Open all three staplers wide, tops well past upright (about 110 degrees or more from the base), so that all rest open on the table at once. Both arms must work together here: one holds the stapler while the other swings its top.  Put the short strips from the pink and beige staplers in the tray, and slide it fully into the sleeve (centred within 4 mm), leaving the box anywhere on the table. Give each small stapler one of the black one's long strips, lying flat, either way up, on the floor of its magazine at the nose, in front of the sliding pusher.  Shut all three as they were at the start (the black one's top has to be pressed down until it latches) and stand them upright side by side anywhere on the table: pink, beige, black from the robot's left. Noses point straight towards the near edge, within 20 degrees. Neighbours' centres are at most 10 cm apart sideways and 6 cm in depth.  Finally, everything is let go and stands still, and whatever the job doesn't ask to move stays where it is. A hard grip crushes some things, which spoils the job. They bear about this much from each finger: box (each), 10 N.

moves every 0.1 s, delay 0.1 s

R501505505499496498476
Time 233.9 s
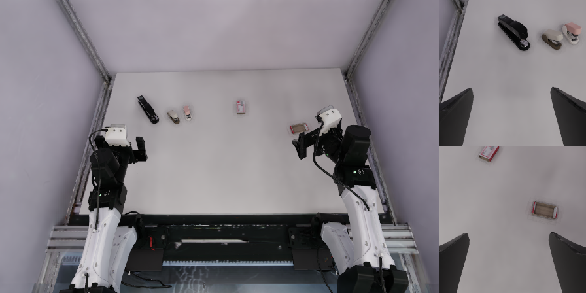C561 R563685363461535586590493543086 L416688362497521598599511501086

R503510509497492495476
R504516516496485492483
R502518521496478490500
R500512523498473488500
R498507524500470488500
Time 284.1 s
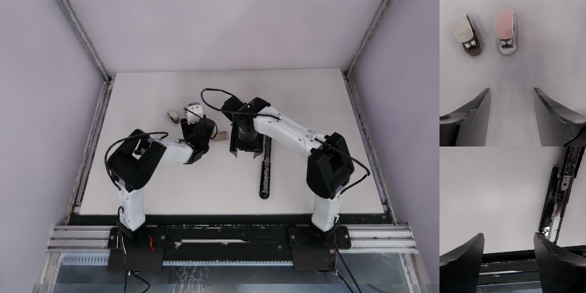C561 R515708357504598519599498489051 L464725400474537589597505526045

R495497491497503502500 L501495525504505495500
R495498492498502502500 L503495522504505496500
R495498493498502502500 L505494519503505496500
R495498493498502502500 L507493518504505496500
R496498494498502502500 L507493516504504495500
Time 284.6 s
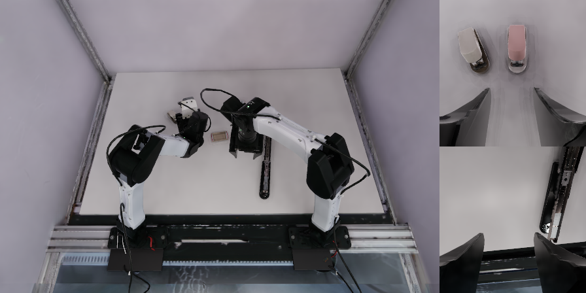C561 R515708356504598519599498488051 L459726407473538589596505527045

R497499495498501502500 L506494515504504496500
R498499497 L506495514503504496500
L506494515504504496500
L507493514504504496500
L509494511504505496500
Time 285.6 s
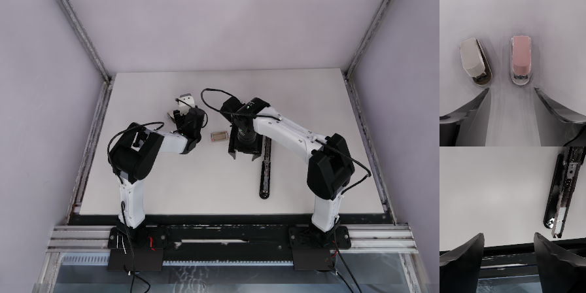C561 R514707354502599517599500486051 L457726411473538589596504527045

L508494506503503497500
L505496503
L502498501
hold
hold
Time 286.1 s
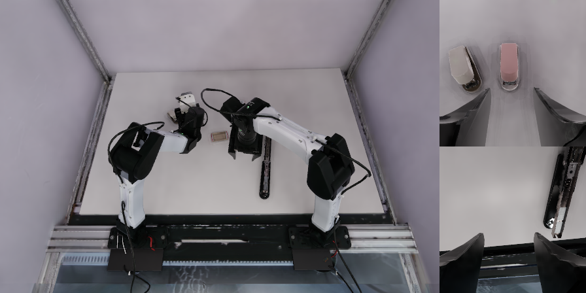C561 R514707354502599517599500486051 L459724413478536591597499524045

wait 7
L497506504
L496512508501499501500
L495516512502499501500
L495516514503499501500
L496511514504499501500
L498502513505499500500
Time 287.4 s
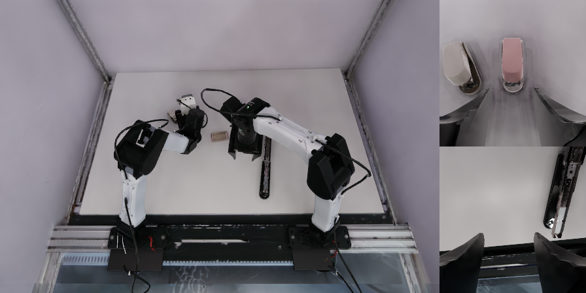C561 R514707354502599517599500486051 L458731415476536590597502525045

L500498513505500499500
L499499511505500499500
L498501511504500499500
L498504510504500499500
L499504509503500499500
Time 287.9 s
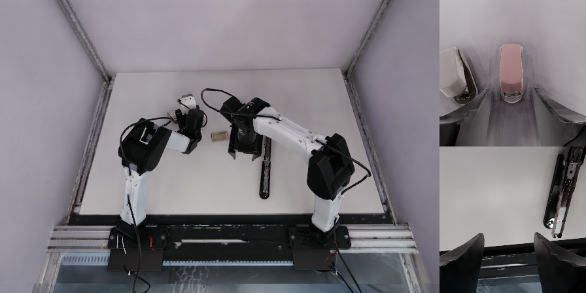C561 R514707354502599517599500486051 L457733418475533591597502526045

L500501508503500499500
L501498506
L500498504
L500498503
L500499503
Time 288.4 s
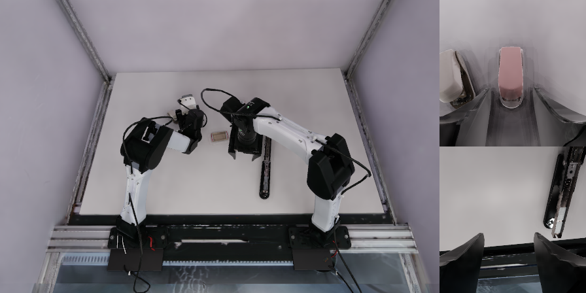C561 R514707354502599517599500487051 L457734419475532591597501526045

L500499503
L500499503
L500499502
hold
hold
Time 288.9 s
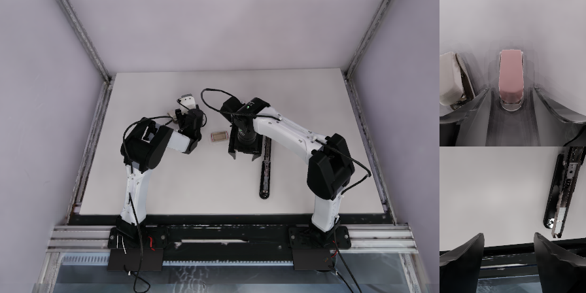C561 R514707354502599517599500487051 L457733420475531592597500526045

hold
hold
hold
L500500500500500500460
L500500500500500500460
L500500500500500500468
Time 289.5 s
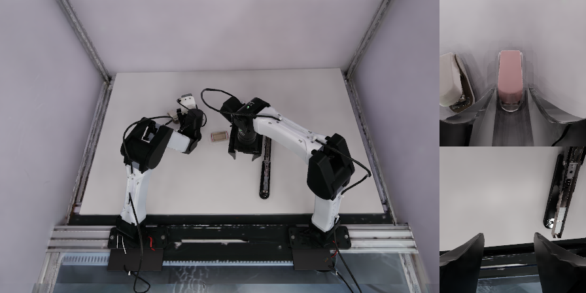C561 R514707354502599517599500487051 L457733420476531592597500526026

L500500499500500500475
L500500500500500500474
L500500500500500500474
L501491499
L501483498
L505471491500501500490
L510459483500503500490
L511458481
L514461471501504499490
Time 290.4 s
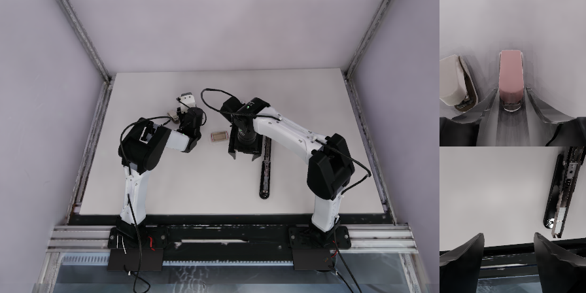C561 R514707354502599517599500487051 L457727419476531592597500525026

L518474460500505500490
L518486449497505502490
L513491460498503501490
L511489462499502500490
L510490461501501499490
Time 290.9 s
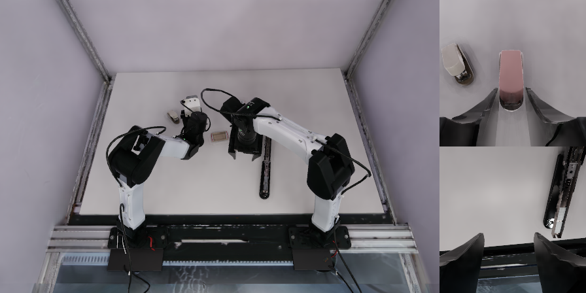C561 R514707354502599517599500487051 L466721407485531594599501516026

L512493452500502500490
L510491460
L513489461502502498490
L510491460502501498490
L510494452501501498490
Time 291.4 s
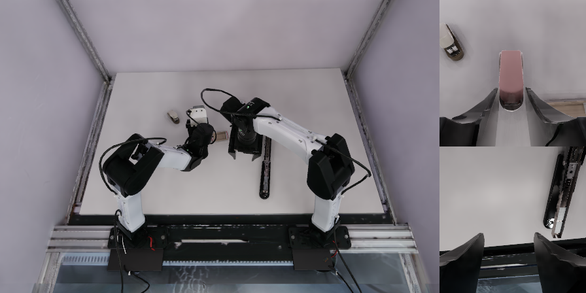C561 R514707354502599517599500487051 L471721395490532594599502510026

L508493462
L510492461501501498490
L507494460501500499490
L507498452500500500490
L504498460
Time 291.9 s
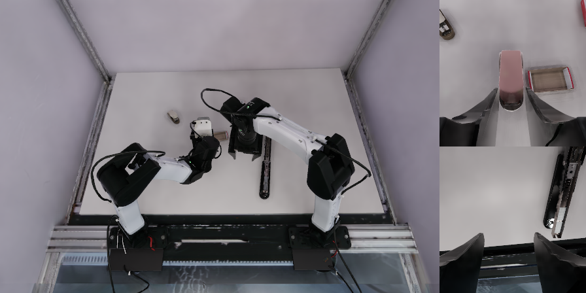C561 R514707354502599517599500487051 L478720380496531595600501504026

L504498460500500500490
L501498460500499500490
L503499453500500501490
L502499461
L501500461500500501490
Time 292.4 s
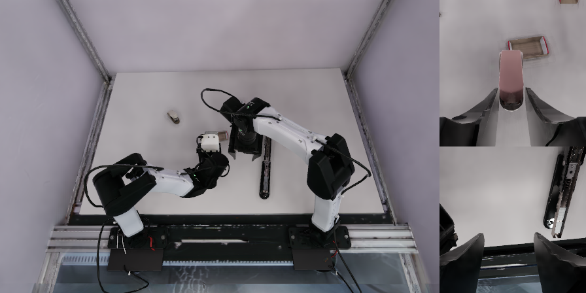C561 R514707355502599517599500487051 L485719367502532595600500498026

L498501461500499501490
L500501455500500502490
L498500462
R498501499503500500500 L497502463501499502490
R497502498506501499500 L496504464501498502490
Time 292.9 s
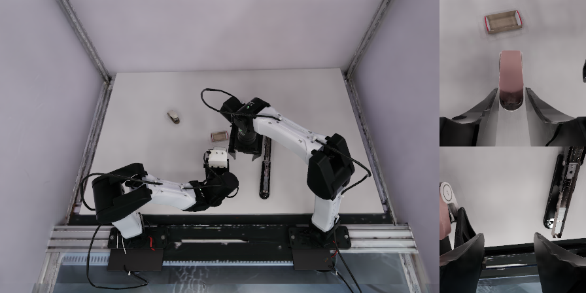C561 R514707355502599517599500487051 L492719353509533594600499490026

R495504497509501499500 L500504458502499502490
R496501497508501500500 L500501466
R494499498513502501500 L500507471503498501490
R491499498517503501500 L498516475503497501490
R492501497517504500500 L497520477503497503490
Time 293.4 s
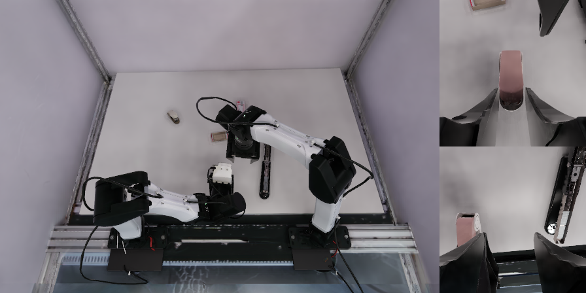C561 R512710352505597525599498490051 L496722341514533593599498486026

R482506492517504501500 L496524480503498503490
R476511490516505502500 L494521488504497502490
R481510493513505502500 L492513495505497501490
R479510491502505503500 L492510498505497500490
R479511493492506504500 L494507499505497499490
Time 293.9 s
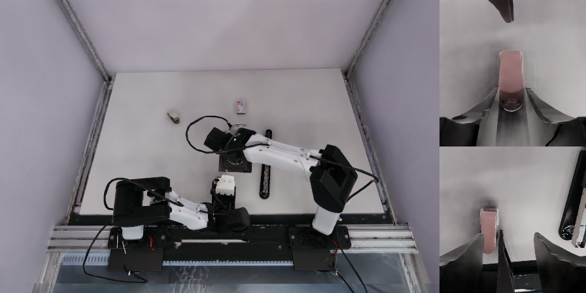C561 R505714346505592539600498492051 L497732335513535593599501485026

R481513493483506504500 L492505499505497500490
R482516489476505504500 L490504499505497502490
R487516484472504504500 L489502499504498502490
R490515481470504503500 L489502499503498503490
R492517479476503503500 L489501498503499503490
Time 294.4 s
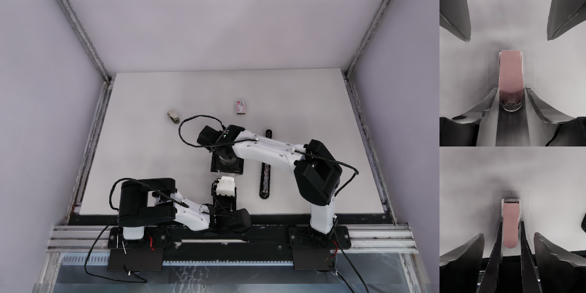C561 R498719344502598521599500488051 L498733335513533593599497487026

R494517478482501502500 L488501498503499504490
R497516479488501501500 L488502498503499504490
R499515483491501500500 L489501499503499504490
R500517485493501500500 L491501501502499503490
R498516487494502500500 L494501501
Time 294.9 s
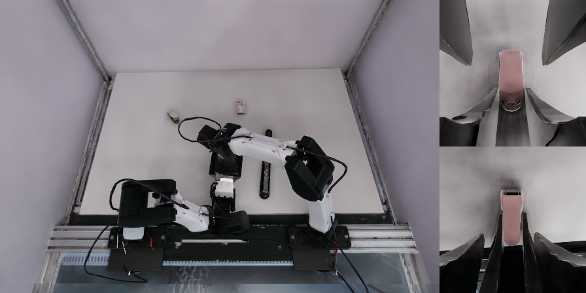C561 R497722340501600510599501488051 L496733334512531594599499487026

R498517488494502500500 L497500501
R497515489495502500500
R498517489495502500500
R499515489495502500500
R499513490495502500500
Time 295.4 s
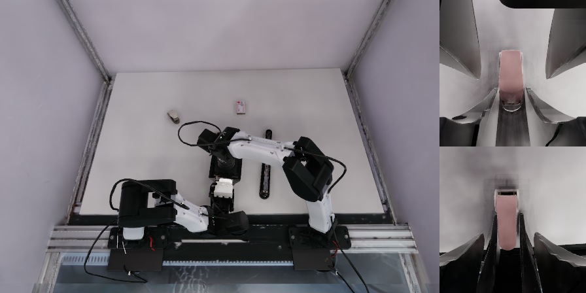C561 R496725338500600509599501489051 L496733334512531594599500488026

R499510492495503500500
R499508492495502499500
R500508492495502499500
R500508492495502499500
R500507493496502499500
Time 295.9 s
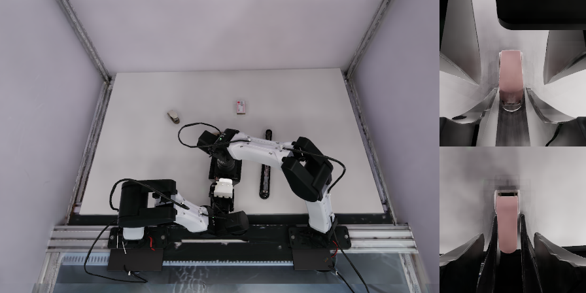C561 R496727337500600508599501488051 L496733334512531594599500488026

R501504494497502499500
R501502496
R501501498
R502500499
R502500500
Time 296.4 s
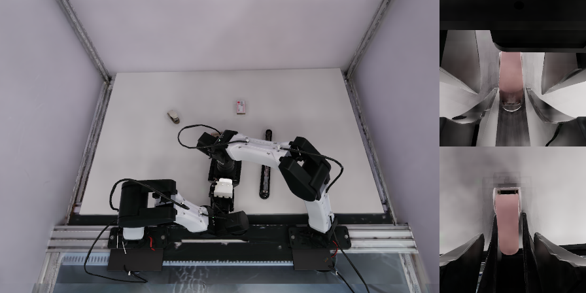C561 R496728336500600505599501486051 L496733334512531594599500488026

R502500500
hold
R501500500500499500468
R501500500500499500468
R501500500500499500477
R502500500
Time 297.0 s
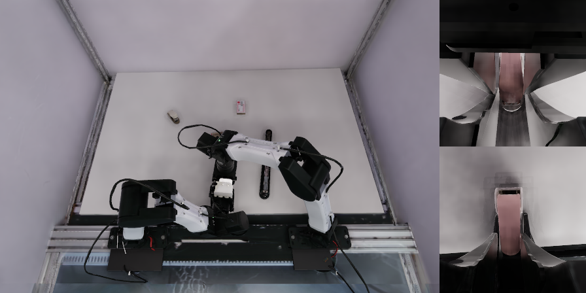C561 R495728336500600505599501486021 L496733334512531594599501487026

R503500500
R503500500
R503498505
R503497509
R503495512499499499500
R502492513
R503491516498500499500
R503490519
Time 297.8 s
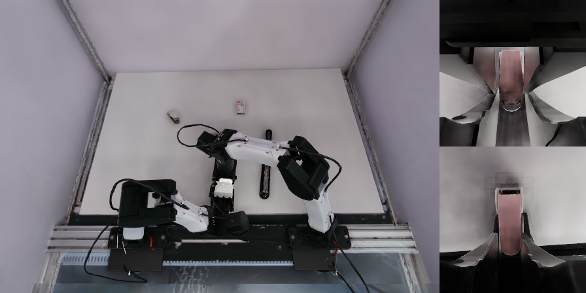C561 R495728336500600502599500488021 L496733334512531594599501487026

R503490522500500500500
R504490525501500500500
R504491527
R504493527502501500500
R504495526502501500500
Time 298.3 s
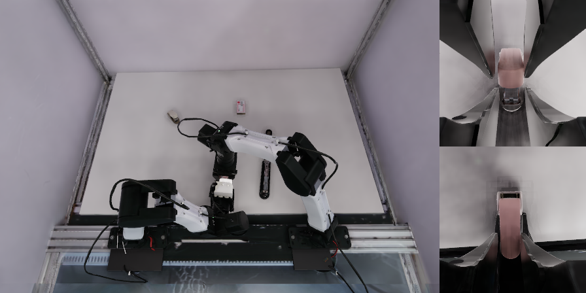C561 R496726340500600498599500488021 L496733334512531594599501487026

R504496526502500500500
R504498527502500500500
R504499529
R504501528502500500500
R504502526
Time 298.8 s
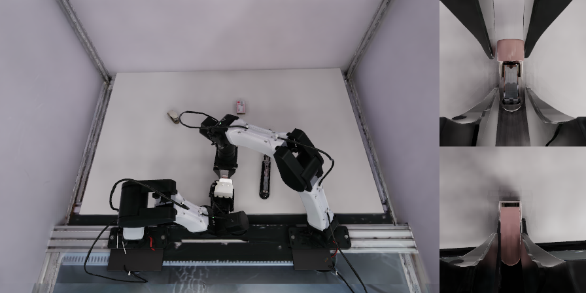C561 R496725345499600494599500487021 L496733334512531594599501487026

R503504524
R503504522502500499500
R503505519
R503506519
R503506519
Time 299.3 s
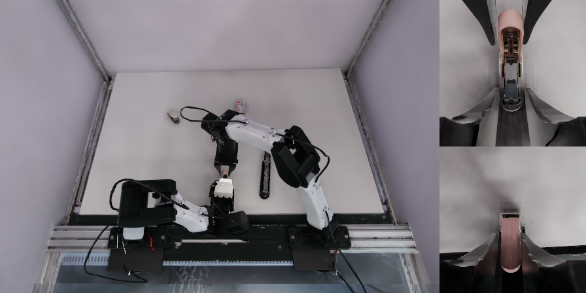C561 R497727348499600493599500487021 L496733334512531594599501487026

R503506517502500500500
R502504515
R502503513
R502501512
R502501511
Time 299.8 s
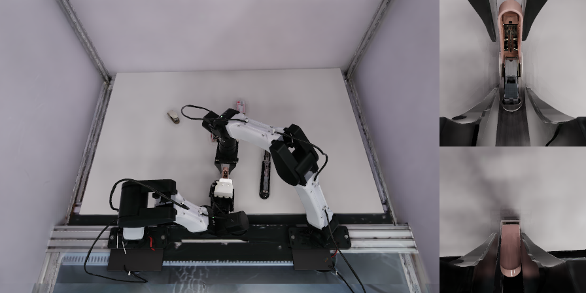C561 R497728350498600493599501487021 L496733334512531594599501487026

R502501511
R502501511
R502500510
R501499508
R501498506
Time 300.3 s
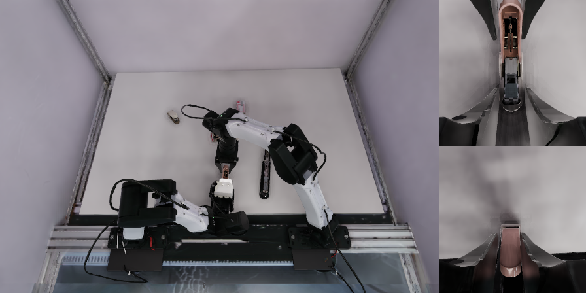C561 R497729352499600493599500487021 L496733334512531594599501487026

R501497505
R501497505
R501497505
R501497504
R501498504
R501498503
R500498503
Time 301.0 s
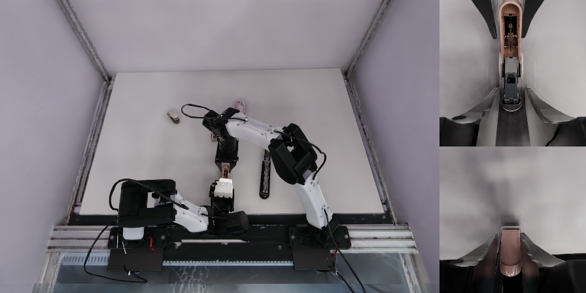C561 R497729352499600493599500488021 L496733334512531594599500487026

R500498502
R500498502
R500498502
R500498501
R500498501
R500498501
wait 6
R499498500500500500535
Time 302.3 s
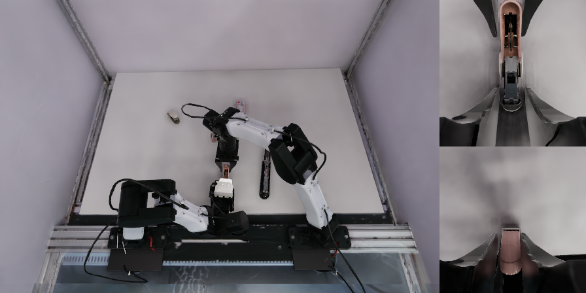C561 R498729353499600494599500487021 L496733334512531594599500487026

R500499500500500500535
R498499497499500501526
R494500489497499502500
R493500488496499502500
R493500488496499502500
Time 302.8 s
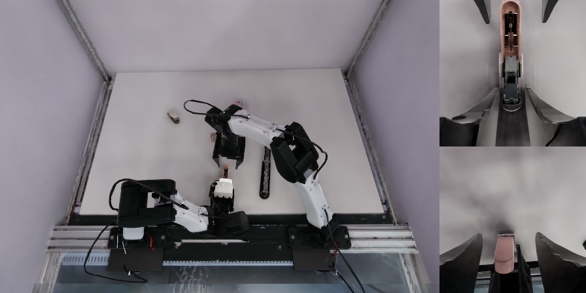C561 R500729357501600498599499485055 L495733334512531594599501487026

R494500488497499502500
R495494491497499502500 L500500500500499500539
R498487493 L500500500500499500539
R508478497500501500500 L500492496500499500537
R516471501502501500500 L502483492
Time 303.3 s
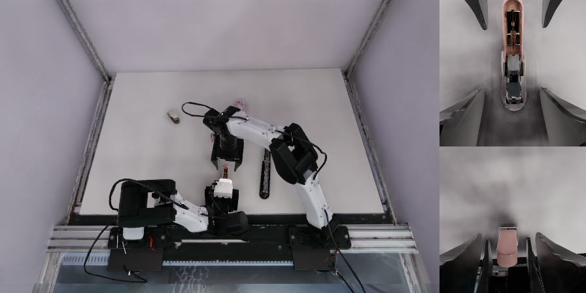C561 R499728353500600495599499487055 L495734334511532594599502488063

R527468505506501500495 L502471488
R538471507508501500495 L502461484501500497500
R544480507507501498500 L502456485502499495500
R548487511508501496500 L496453497502496496500
R547491513509501495500 L488452510503494498500
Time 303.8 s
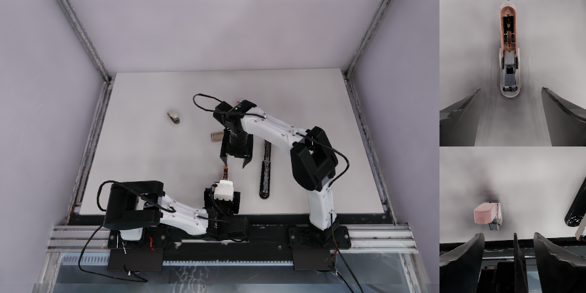C561 R507715352497600500599503487051 L495726329512534593599502486064

R547493512509500495500 L483450519503492499500
R544491513510500496500 L480456530503489498490
R540491514510500497500 L478464539503488498490
R538492514510499497500 L476473543503487499492
R529497513508499497500 L482480534503491500500
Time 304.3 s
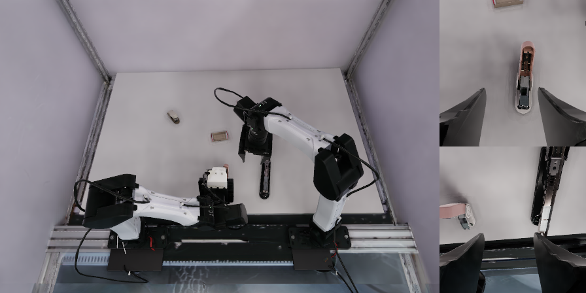C561 R524709353499600509599502486051 L488713338501534594600501499055

R525499513507499496500 L484486532502492499500
R521500513506500496500 L484490534502492499500
R522501512505500496500 L479492541501490498500
R519501511505501497500 L483493533501492498500
R514502510504501497500 L485493533501493497500
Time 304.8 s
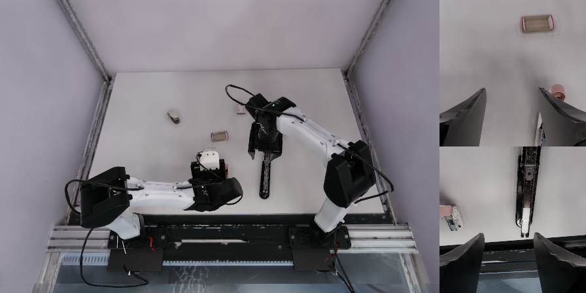C561 R530706354500599514599502487051 L481711350488533594599503511055

R509504510503500497500 L486493534501493497500
R507506510503500497500 L481493541501491497500
R506506510503501497500 L485494534502493497500
R506506510502501497500 L487495533502494497500
R505506508502501498500 L488496535501493497500
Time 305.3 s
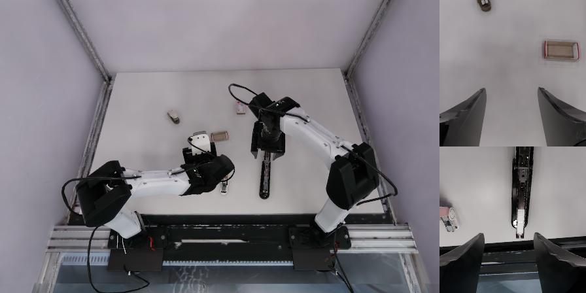C561 R532706354501599516599502487051 L473710362477534591597502523055

R504505506 L483498542501491498500
R502505503 L487498536501493498500
R500504501 L492493538502493497500
R499503500 L493489540503493496500
R500503499 L489488548503491495500
